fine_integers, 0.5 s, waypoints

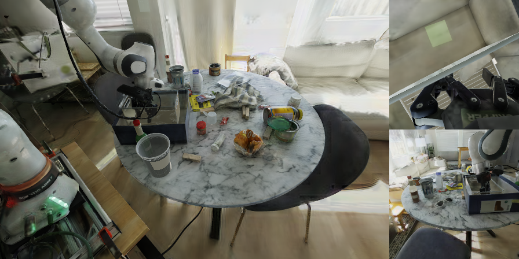R 436 99 32, -30 -1 -95, -22 97 6, 63. Camera 125 -572 576, 52 52 -68, 67 -74 -6
43615,9871,3229,3296,-28136,-304,6328

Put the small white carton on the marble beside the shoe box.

43680,10177,1944,3300,-28376,-265,6342
